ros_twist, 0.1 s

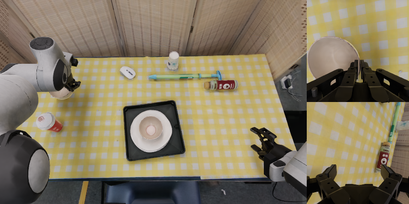R 398 -440 126, 66 27 -70, 65 26 72, 85. L 636 406 115, 2 17 -99, -12 -98 -17, 6. Camera 234 -24 857, 41 2 -91, 2 -100 -1

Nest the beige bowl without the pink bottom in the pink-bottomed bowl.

right_twist: {linear: {x: 0.000, y: 0.000, z: 0.000}, angular: {x: 0.00, y: 0.00, z: 0.00}}
right_gripper: {position: 0.085}
left_twist: {linear: {x: -0.036, y: -0.078, z: 0.056}, angular: {x: -0.01, y: 0.00, z: -0.08}}
left_gripper: {position: 0.000}
